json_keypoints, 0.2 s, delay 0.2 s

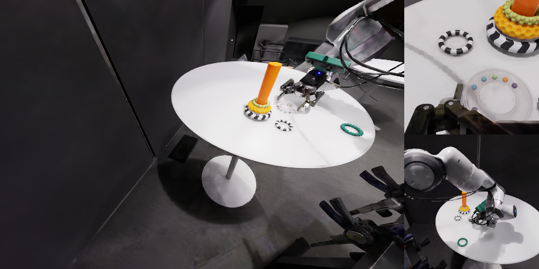R 619 -36 23, -11 84 -53, 99 14 1, 88. Camera 352 496 329, 62 -30 -73, -43 -90 1
{"arm": {"points": [632.3, -136.7, 87.2, 565.8, -43.3, 22.7, 672.4, -28.6, 23.9]}}

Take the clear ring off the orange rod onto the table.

{"arm": {"points": [630.7, -188.8, 156.8, 562.9, -95.2, 94.0, 669.5, -80.3, 93.4]}}
